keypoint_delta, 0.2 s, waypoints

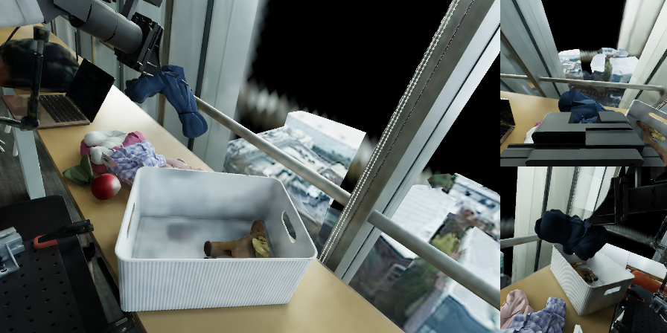R -183 167 635, 49 36 79, 83 8 -55, 11. Camera 537, 12 48 87, 97 -23 0

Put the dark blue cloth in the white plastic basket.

R540485444551511463527509467
